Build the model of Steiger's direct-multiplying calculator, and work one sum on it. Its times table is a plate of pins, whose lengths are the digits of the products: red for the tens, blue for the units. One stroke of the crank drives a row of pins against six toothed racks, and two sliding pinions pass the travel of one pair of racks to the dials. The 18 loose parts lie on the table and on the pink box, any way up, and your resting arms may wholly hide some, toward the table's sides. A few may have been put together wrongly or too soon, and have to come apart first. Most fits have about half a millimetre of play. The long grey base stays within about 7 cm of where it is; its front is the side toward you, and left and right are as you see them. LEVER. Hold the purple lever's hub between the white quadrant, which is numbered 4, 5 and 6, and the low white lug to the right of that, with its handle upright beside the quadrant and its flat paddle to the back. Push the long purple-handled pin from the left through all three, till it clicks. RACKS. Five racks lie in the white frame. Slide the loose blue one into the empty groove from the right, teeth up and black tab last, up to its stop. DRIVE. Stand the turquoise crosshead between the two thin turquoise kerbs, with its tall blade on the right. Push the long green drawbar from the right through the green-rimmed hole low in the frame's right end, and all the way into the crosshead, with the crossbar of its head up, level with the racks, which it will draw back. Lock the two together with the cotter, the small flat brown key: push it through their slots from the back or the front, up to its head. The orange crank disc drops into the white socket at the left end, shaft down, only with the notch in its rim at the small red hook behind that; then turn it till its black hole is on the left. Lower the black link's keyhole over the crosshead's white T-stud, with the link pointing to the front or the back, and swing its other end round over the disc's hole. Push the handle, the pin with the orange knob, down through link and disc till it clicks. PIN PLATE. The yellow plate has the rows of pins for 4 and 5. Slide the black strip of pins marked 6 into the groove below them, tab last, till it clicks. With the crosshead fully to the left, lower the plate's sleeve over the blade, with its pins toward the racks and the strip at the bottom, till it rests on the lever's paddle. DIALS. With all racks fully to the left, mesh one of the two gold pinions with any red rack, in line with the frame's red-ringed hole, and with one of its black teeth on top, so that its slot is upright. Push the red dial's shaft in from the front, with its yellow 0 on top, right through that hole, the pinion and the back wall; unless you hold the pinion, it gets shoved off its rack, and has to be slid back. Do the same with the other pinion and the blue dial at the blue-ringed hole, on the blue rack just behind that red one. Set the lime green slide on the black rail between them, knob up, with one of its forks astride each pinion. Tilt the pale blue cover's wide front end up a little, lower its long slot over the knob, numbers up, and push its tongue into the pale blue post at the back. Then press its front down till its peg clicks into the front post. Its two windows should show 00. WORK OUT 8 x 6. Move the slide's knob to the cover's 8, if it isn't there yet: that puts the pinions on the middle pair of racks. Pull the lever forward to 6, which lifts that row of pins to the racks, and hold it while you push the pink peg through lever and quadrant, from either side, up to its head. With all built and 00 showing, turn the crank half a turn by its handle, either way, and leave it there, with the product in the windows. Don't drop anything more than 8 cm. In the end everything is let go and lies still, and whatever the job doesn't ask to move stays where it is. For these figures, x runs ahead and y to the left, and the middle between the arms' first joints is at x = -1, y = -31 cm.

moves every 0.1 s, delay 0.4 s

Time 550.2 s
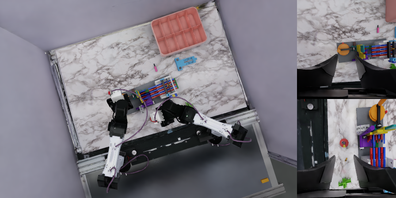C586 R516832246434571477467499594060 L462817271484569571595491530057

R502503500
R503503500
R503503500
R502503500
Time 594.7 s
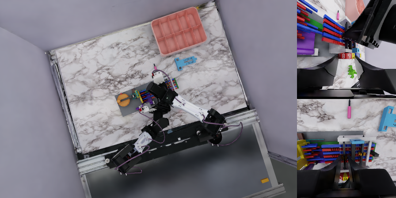C586 R518844289487586549592492538022 L523843273506531595555419523050

L499500502
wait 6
R500500500500500500514 L501500500500500499514
R500500500500500500508 L502500499500501500507
R500500500500500500507 L502499498500501500505
L505497497
R499495501 L506497492
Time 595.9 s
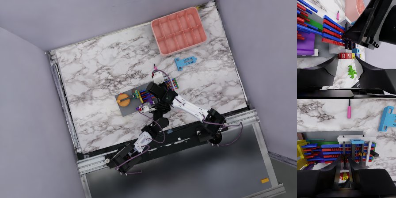C586 R518844289487586549592492538022 L523843273506531595555419523051

R499491501 L508497488
R499485501 L510497484
R498480502 L509498481
R498478502 L509498480
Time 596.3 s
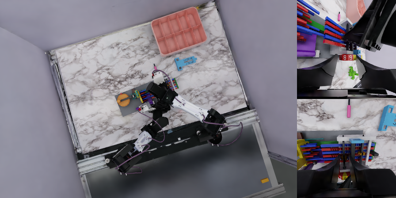C586 R518845289488587548592492538030 L522844274505531595555420524057

R498479502 L507497481
R498482501 L503497483
R498483501 L502497483
R498482502 L503496483
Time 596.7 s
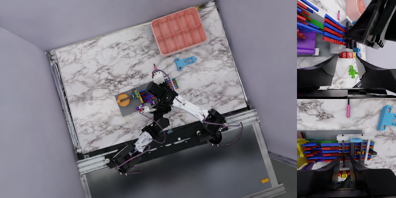C586 R518842289488587548592491538029 L524844272506531595556420523057

R498481502 L503494482
R497482502 L503493484
R497485502 L501493487500500497500
R497488502 L500494489
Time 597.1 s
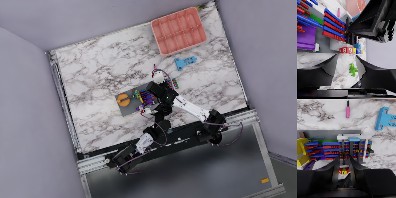C586 R519840289489587548592491538029 L525845270505532595557421523057

R497490502 L500495490
R497490502 L500494490
R496490503502500503500 L501494490
R496491502502500503500 L501494492
